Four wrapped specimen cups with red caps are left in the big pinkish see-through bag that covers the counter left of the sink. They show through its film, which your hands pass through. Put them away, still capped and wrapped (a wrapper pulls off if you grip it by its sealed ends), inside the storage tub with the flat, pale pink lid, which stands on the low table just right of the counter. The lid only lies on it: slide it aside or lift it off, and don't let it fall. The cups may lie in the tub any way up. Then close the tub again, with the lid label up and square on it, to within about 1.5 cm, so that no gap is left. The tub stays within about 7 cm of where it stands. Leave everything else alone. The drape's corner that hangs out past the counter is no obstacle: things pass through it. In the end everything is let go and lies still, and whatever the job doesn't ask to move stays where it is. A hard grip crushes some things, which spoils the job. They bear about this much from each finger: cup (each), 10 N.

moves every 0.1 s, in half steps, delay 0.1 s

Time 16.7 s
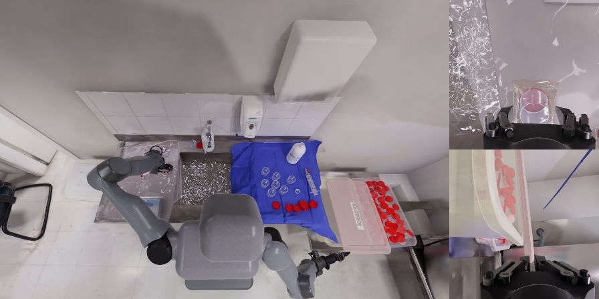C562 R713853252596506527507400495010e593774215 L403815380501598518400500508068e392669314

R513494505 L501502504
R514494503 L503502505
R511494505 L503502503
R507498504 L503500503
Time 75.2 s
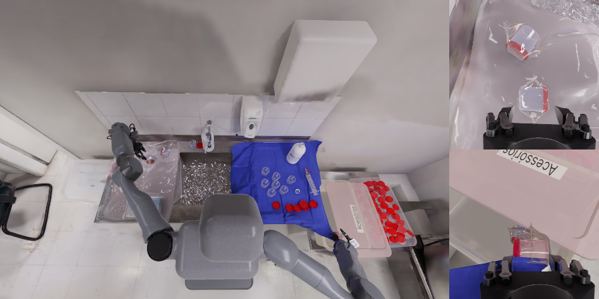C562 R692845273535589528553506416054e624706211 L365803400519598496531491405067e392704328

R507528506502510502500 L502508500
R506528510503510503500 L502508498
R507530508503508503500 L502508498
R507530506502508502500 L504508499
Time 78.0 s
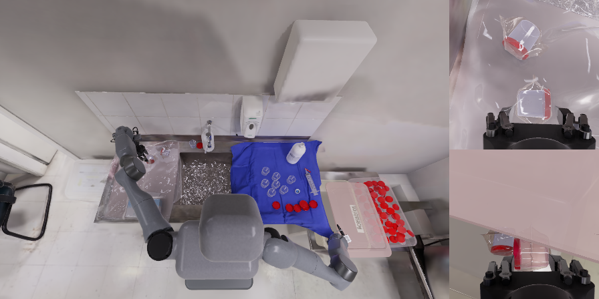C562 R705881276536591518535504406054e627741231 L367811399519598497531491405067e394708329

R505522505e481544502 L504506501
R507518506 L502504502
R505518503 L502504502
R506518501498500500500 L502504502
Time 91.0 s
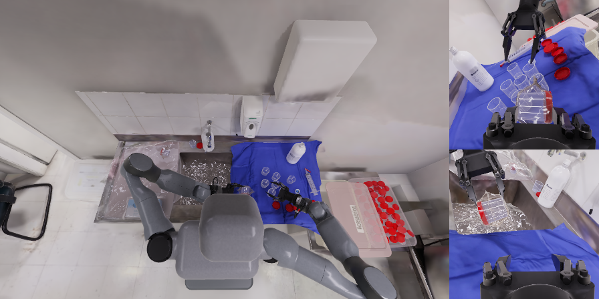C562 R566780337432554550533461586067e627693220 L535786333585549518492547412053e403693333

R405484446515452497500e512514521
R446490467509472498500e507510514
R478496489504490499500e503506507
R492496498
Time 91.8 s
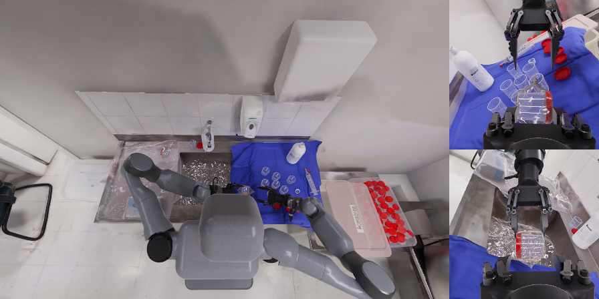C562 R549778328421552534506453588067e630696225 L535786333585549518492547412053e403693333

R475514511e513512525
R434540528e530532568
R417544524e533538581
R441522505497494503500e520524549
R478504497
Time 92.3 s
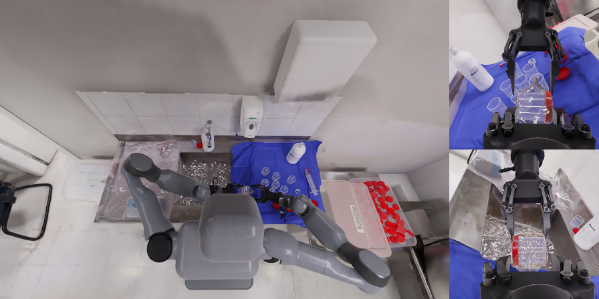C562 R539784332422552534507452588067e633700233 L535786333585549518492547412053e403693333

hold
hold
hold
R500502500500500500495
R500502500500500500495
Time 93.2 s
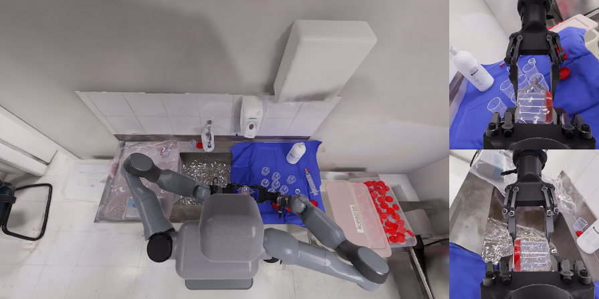C562 R537784332421552533506453588060e634701235 L535786333585549518492547412053e403693333

R502500500500500500495
R500500500500500500495
hold
hold
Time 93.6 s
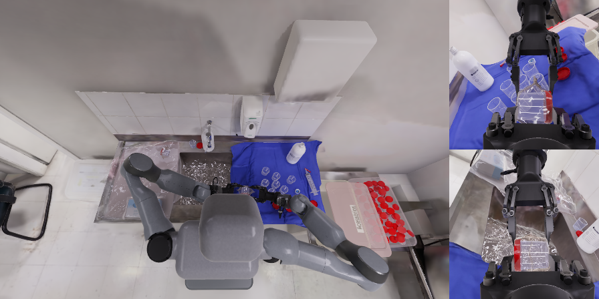C562 R538784332421552533506453588054e634701235 L535786333585549518492547412053e403693333

hold
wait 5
L500500500500500500515
L500500500500500500515
L500498500500500500511
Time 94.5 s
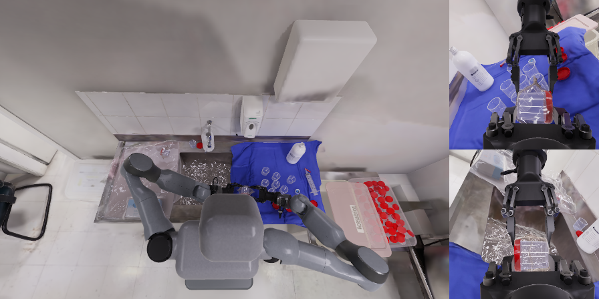C562 R538784332421552533506453588054e634701235 L535786333585549518492547412061e403693333

hold
hold
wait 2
R516488493 L482486496
R532476487 L466472495
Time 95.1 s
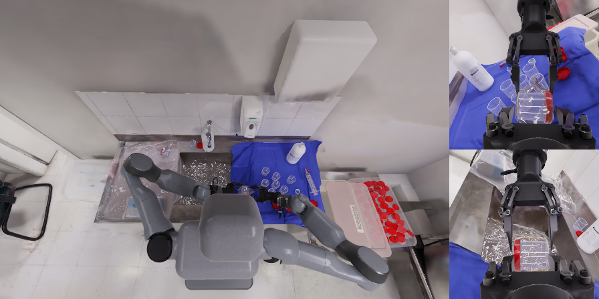C562 R538784332421551533506453588054e633700234 L534786333585549518492547412067e402693332

R548468488494506499500 L452464493496496501500
R554466489488512497500 L448462493493494503500
R559462493481520494500 L444460496488490506500
R561458491475524494500 L439458499486488509500
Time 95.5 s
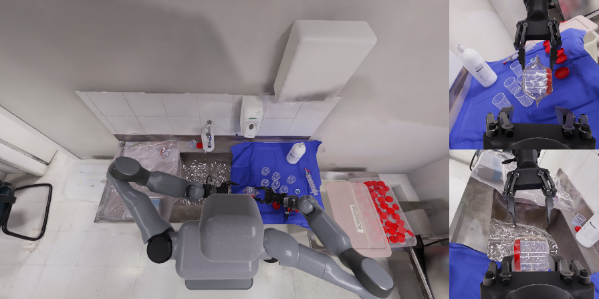C562 R546778329423554533510460591054e630696225 L525779333584551519494543410067e392686323

R563454492475526494500 L438454503486488509500
R565456494475526494500 L437454506484486507500
R563456494477528495500 L437454508484484507500
R565458494477528493500 L437454508486484509500
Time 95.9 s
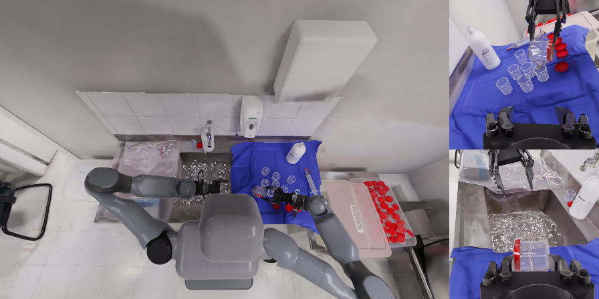C562 R558769327431563534527478594054e623691215 L511770333578559520501531405067e380679308

R563458492477528493500 L439454509488484510500
R565456494479530495500 L438454511488484508500
R565456494480532496500 L439456509486484507500
R565456494480532496500 L438454511486482507500
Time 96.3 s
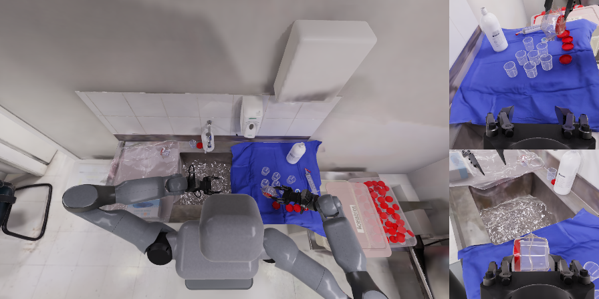C562 R569760325440572536546494589054e617686208 L498762334571567522510521403067e370676290

R561458493482530496500 L442456514490484506500
R559462495485528495500 L446458514493486505500
R553466493489520495500 L450464511493488505500e490490444
R548468494492514498500 L456466513495488503500e497480448
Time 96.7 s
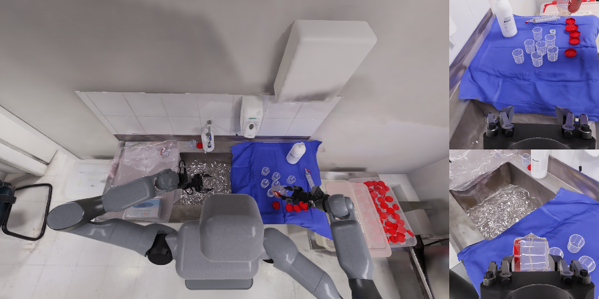C562 R581752324449578538563503578054e612682204 L486753335565572523519513403067e365678277

R531482499496508499500e486474499 L471480510498492502500
R512494501e489480502 L490492506
R504500499
hold
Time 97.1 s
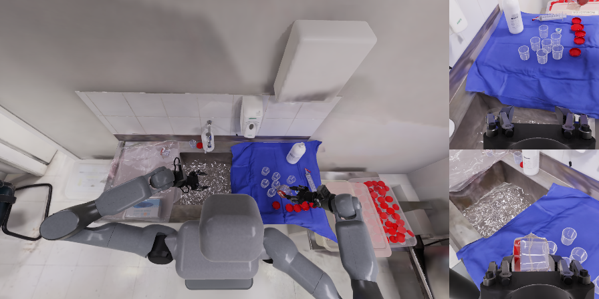C562 R585749323452579538566505575054e610678204 L482750337564573524523512403067e364676271

hold
L496504509498498500500e503496505
L482512535492488500500e507490514
L462528567484476500500e514482528
L437548601479466502500e519478541
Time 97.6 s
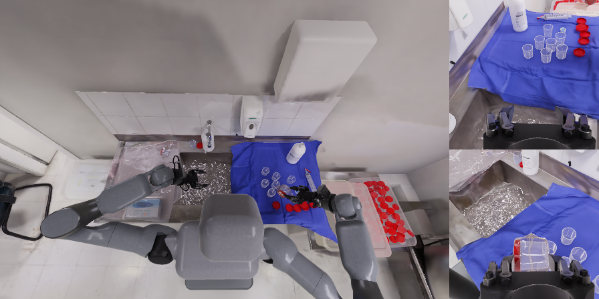C562 R585749323452579538566505575054e610678204 L480752341563574525529508405067e365675273

L411566624474456505500e525476553
L385584638472448508500e531478564
L362600643473444510500e537482574
L340612640476442515500e542488579
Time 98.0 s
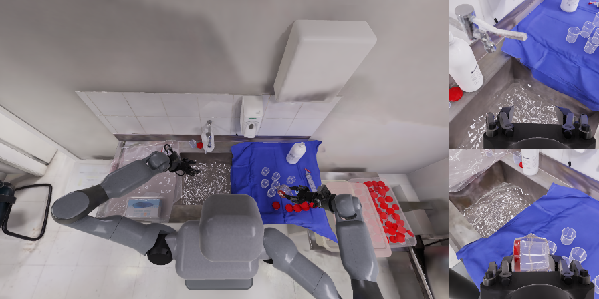C562 R586749323452579538566505575054e610678204 L461765366551581529558492419067e371670284

L323614633481442520500e545494584
L315608621485446523500e547502584
L317598605488452524500e547512582
L326580590492456525500e547518576
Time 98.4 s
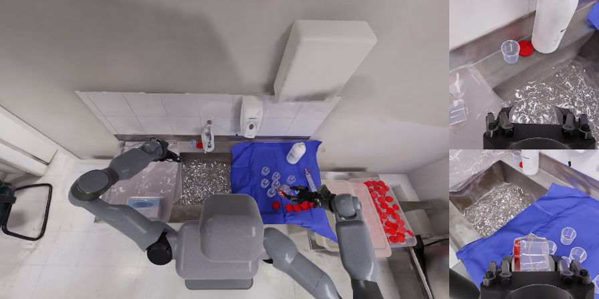C562 R586749324452579538566504575054e610678204 L427787391527590533586493449067e380669300

L346562574497464524500e542520567
L374544560499472522500e537520555
L408530545498480516500e528520541
L447518527500490510500e517514526
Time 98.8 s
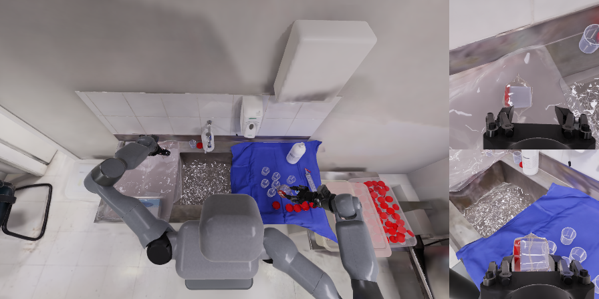C562 R586749323452579538566504575054e610678204 L399799405505594535595506471067e387672312

L477508511e508506510
L496504501
hold
hold
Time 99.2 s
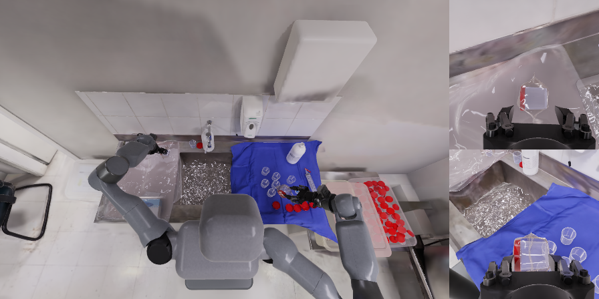C562 R586749323452579538566504575054e610678204 L395800408501594535596509474067e389674315

hold
R505500505502504502500e500502498
R518500522505512505500e502508498
R541500544510522510500e506516499
R565502559515534518500e511524498
R593510570516546522500e515530499
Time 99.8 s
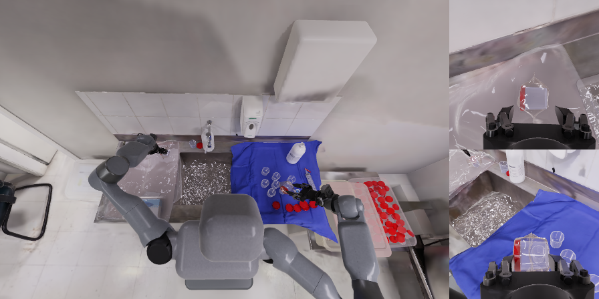C562 R592749330453574548574504567054e611680204 L395800407501594535596509474067e389674315

R622522570515556526500e516536500
R650540562513562525500e520540502
R675566543509570525500e520542504
R691594516503576525500e519544506
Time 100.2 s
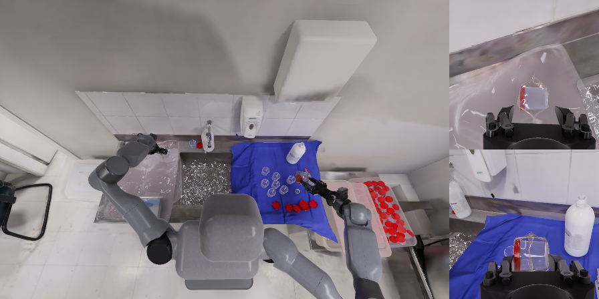C562 R620754344468560573594513531054e614686204 L395800407501594535596509474067e389674315

R698624485494578525500e521546509
R695650451487576522500e522546513
R679668421481574520500e522544513
R655676391476570517500e519540515
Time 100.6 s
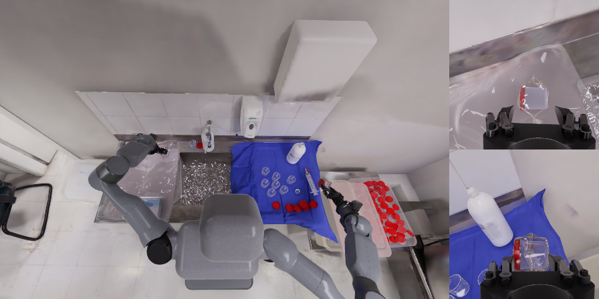C562 R662779339503562579592528474054e618694205 L395800407501594535596509474067e389674315

R627674373472564514500e517536514
R598662364470558514500e515534514
R570640368473548512500e513530513
R548612386478538507500e511524513
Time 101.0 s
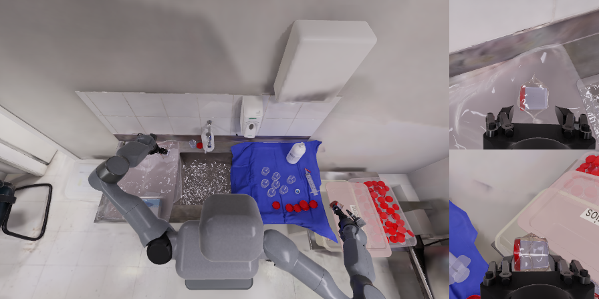C562 R688812312529577557567527431054e621701208 L395800407501594535596509474067e389674315

R530582410480526506500e508516510
R512548447487514505500e507510508
R503518484496506501500e503506503
R498506500
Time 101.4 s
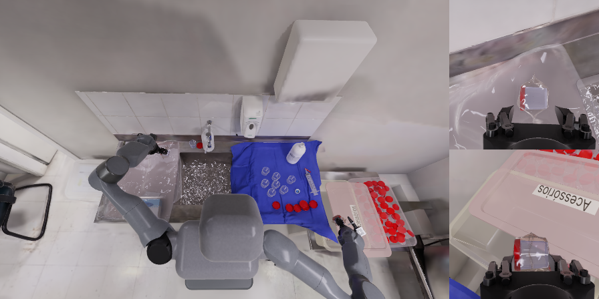C562 R694826296535584543553520418054e622704209 L395800407501594535596509474067e389674315

R495504503
R495504503
R495502503
R495502505
R495502503
hold
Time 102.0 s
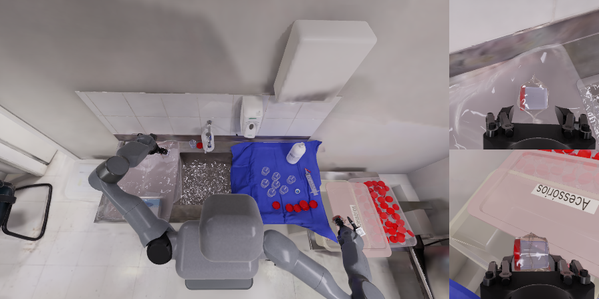C562 R694827296535584542553520417054e622704209 L395800407501594535596509474067e389674315

hold
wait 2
R498512500 L500502502
R498524502 L500504502
R496530501 L499504504
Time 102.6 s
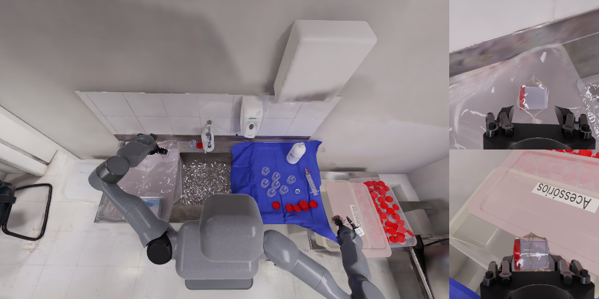C562 R693828296535584542553520417054e623705210 L395801407501594535596509474067e390674316

R498530502 L499504504e529488517
R498530500 L501504504e534486520
R498530500 L493502503
R496530499 L493502505
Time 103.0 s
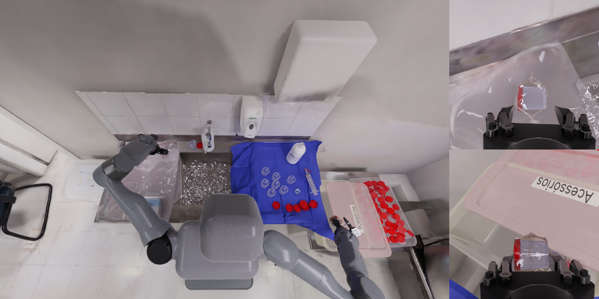C562 R693834296535584542553520417054e624707212 L395802408501594535596509473067e394672318

R496528499 L499502506
R498528502 L499504504e522496513
R501528504502502502500 L501504504e527494516
R501530504503504503500 L495506503
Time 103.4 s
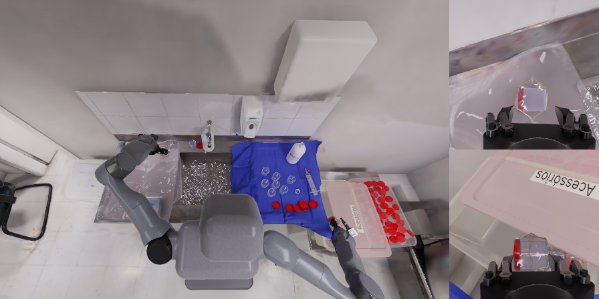C562 R692840296535584542553520417054e626710214 L395803408501594535596508474067e396672320

R502530502503506503500 L495506503
R500530502502506502500 L497506503
R501528504 L499504504
R501530504502504502500 L499504504e518498512
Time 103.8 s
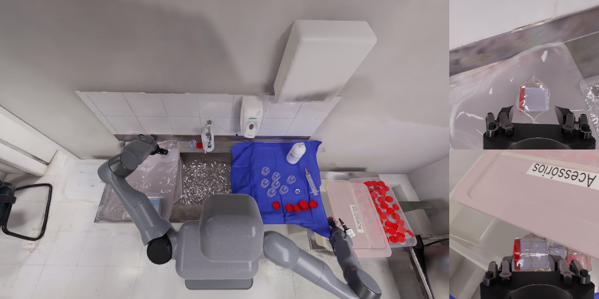C562 R692846297535584543549522416054e627713217 L394804408501594535596509474067e398672321

R501524504 L501502504e522496513
R507522506503506503500 L495504503
R510524508503508503500 L497508503
R512526509503508503500 L499508504
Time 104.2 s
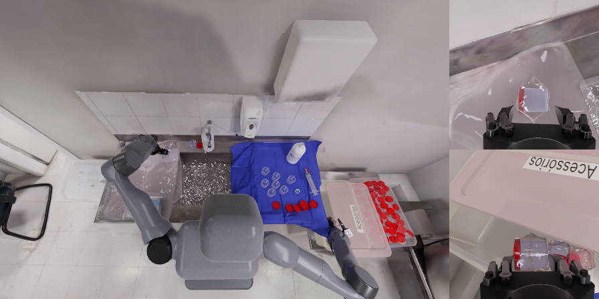C562 R692851297535584543546524414054e628717220 L395805409501594535596509474067e400672323

R512524511505508505500 L499506506
R512526509505508505500 L501504506
R513526507503510503500 L503506507e516502512
R512526509503510503500 L503506507e518502512
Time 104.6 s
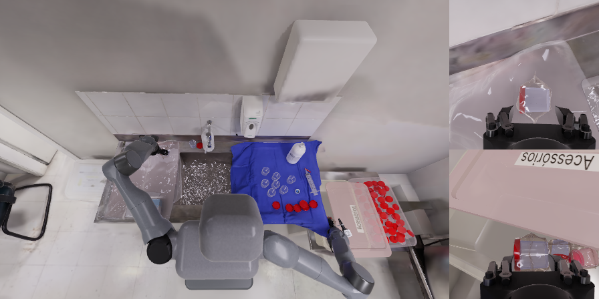C562 R694857298535584543540528413054e629722223 L395807409501594535596509474067e400674324

R508518508503506503500 L497504503
R510516508 L495504503
R513520507502504502500 L499504504
R517524508 L499506504
